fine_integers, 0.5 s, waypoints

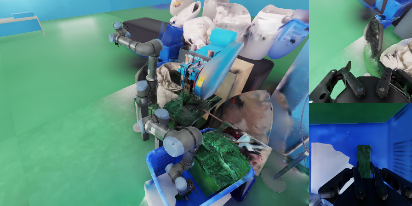R -26 -705 -222, 22 0 -98, 1 -100 1, 38. L -20 796 478, 15 46 -88, 94 -35 -3, 87. Camera -424 -998 1151, 32 68 -66, 91 -42 0
-2622,-70503,-22200,31180,126,3452,3829,-2031,79553,47803,-22890,-15776,-5642,8731

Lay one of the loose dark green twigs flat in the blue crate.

-2522,-70683,-24420,31194,60,3398,4,-2024,79541,47776,-22883,-15799,-5650,8734
